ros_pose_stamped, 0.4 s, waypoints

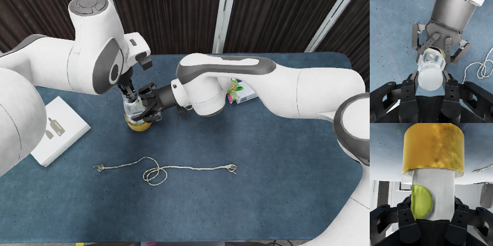R 496 165 96, -21 92 -34, -97 -22 0, 53. L 499 164 209, 0 0 -100, -84 -54 0, 38. Camera 134 -10 883, 37 1 -93, 1 -100 0
right_pose: {position: {x: 0.4959, y: 0.1653, z: 0.0964}, orientation: {x: -0.639, y: 0.510, z: 0.451, w: 0.357}}
right_gripper: {position: 0.0530}
left_pose: {position: {x: 0.4989, y: 0.1644, z: 0.2092}, orientation: {x: 0.876, y: -0.482, z: 0.000, w: 0.002}}
left_gripper: {position: 0.0376}

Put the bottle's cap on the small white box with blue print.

right_pose: {position: {x: 0.4969, y: 0.1652, z: 0.0964}, orientation: {x: -0.638, y: 0.510, z: 0.452, w: 0.359}}
right_gripper: {position: 0.0848}
left_pose: {position: {x: 0.4982, y: 0.1641, z: 0.2096}, orientation: {x: 0.876, y: -0.482, z: 0.001, w: 0.003}}
left_gripper: {position: 0.0003}
